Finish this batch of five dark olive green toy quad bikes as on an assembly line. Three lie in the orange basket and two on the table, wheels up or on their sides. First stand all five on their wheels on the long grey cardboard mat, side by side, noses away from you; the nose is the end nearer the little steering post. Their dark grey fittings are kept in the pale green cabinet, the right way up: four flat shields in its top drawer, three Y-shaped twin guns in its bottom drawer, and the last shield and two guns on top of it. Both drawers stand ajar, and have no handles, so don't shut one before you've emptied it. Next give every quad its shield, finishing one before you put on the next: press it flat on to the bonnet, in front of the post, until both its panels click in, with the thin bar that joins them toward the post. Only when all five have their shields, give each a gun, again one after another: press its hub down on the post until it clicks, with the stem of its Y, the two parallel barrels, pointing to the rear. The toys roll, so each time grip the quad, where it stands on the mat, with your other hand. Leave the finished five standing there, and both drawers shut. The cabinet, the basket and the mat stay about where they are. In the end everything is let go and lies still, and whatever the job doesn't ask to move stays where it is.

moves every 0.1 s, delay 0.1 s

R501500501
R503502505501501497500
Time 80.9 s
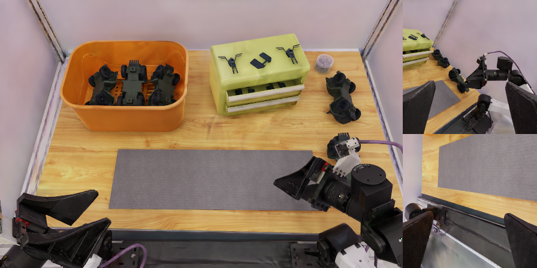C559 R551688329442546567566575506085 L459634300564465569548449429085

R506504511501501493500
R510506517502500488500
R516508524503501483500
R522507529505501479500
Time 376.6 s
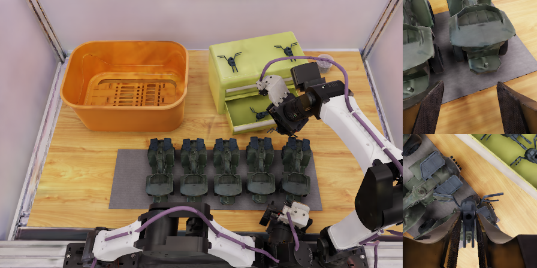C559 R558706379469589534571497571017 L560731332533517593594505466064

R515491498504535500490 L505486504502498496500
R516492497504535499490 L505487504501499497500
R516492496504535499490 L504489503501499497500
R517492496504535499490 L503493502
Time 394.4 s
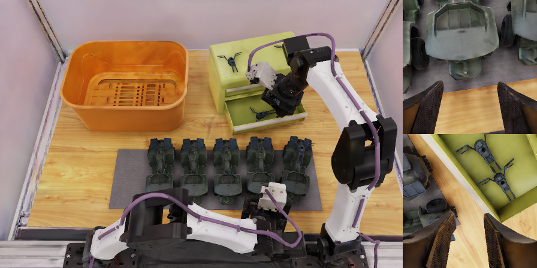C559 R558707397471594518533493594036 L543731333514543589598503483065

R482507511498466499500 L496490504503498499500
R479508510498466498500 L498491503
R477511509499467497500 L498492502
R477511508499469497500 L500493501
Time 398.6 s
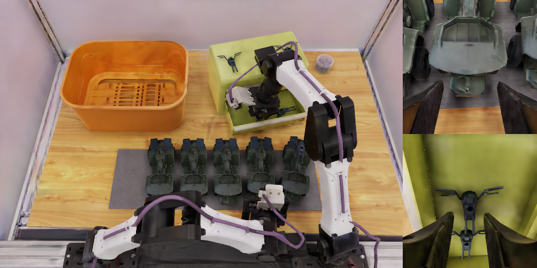C559 R549728408474597501474492596036 L543733338506529595600500493065

R501507504503500501500 L499502502502500502500
R502509501 L501498502
R502507499501500500500 L502496501
R503508498 L502497501
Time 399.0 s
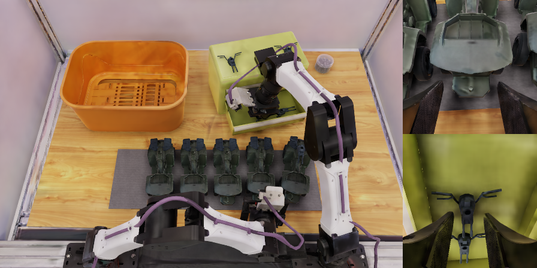C559 R549730408474597502474491596036 L542734339505527596600504494065

R503508497500500499500 L502498500
R503507498 L502498500
R502503500 L502498500
R502503500 L501498500
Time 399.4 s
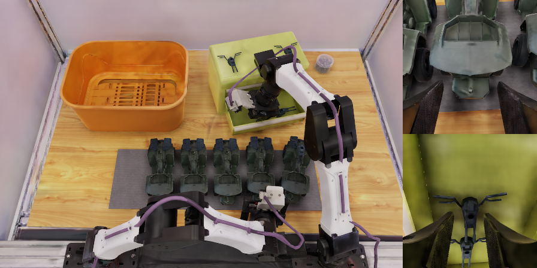C559 R549732408474597501474492596036 L542734339505527596600503494065

R502503500
R502503500
R502503500
R502503499
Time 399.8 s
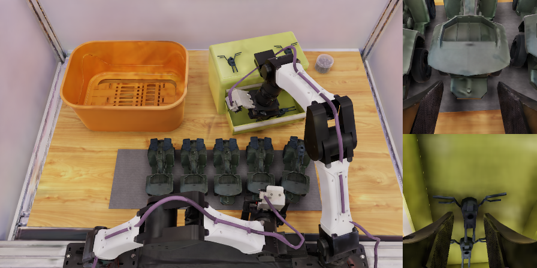C559 R549732408474597501474492596036 L543734339506527596600503494065

R502501499
R502498501
R502498501
R502498501
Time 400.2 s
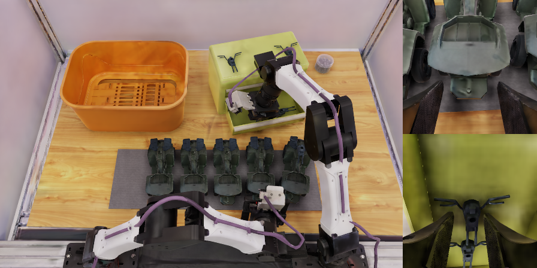C559 R549733407474597501474492596036 L543734339506527596600503494065

R502498501
R501498501
R501498501
R501498501
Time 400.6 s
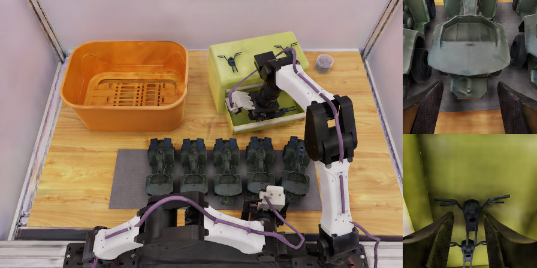C559 R549733407474597501474492596036 L543734339505527596600503494065

R501498501
R501498501 L500498499
R501498501
R501498501
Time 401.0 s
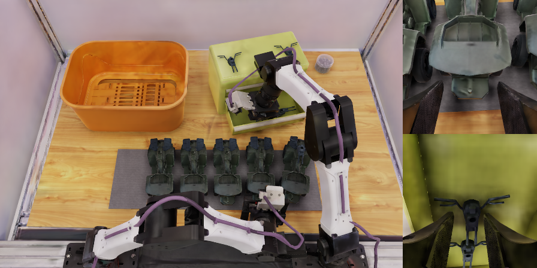C559 R549733407474597501474492596036 L542733339506527596600503494065

R501498501
R501498501
hold
hold
